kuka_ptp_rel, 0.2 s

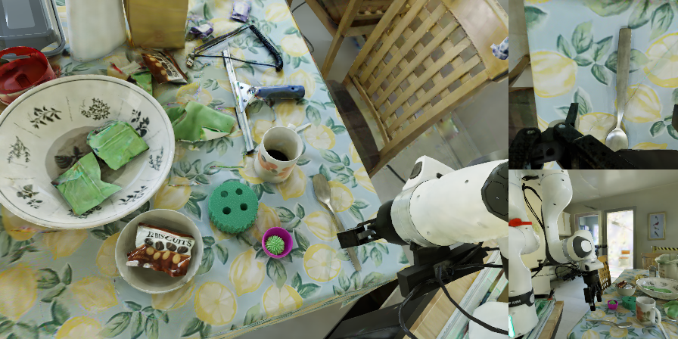R joints -12 -4 14 -171 -59 173 84, 318 52 80, 19 -11 -98, 40 92 -3, 83. Camera 379 432 720, 22 -43 -88, -69 -70 17

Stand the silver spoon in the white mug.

PTP_REL {A1 -0.27, A2 0.09, A3 0.01, A4 0.11, A5 -1.23, A6 0.10, A7 1.22}
GRIP(83.4)
